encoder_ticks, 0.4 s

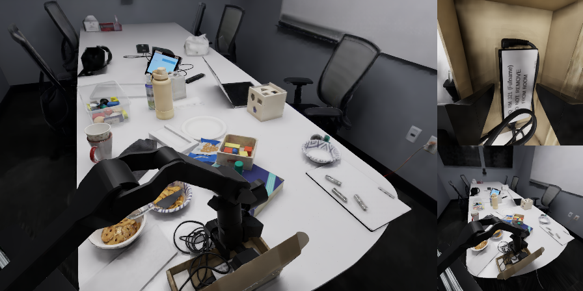R joints -19 148 106 -52 17 8, 404 -196 29, -17 -25 -95, -42 -85 30, 59. Camera 106 -337 637, 68 45 -58, 57 -82 3
1828,3736,3255,1453,2244,2141,59

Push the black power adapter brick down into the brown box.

1832,3722,3258,1434,2240,2147,60
